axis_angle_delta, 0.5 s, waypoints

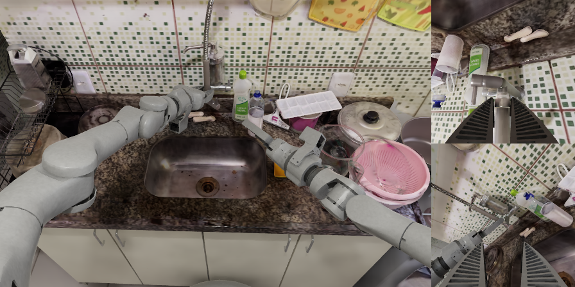R 643 -97 261, 79 56 -24, 12 -53 -84, 68. L 855 53 218, 80 -36 -48, 41 91 0, 30. Camera -15 -29 1030, 62 4 -79, 3 -100 -3

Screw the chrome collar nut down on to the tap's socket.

right rotation: -0.21 0.80 0.57 0.1; gripper: 6.9
left position: 0.0 -0.1 0.0; rotation: 0.62 -0.30 -0.72 0.7; gripper: 4.6
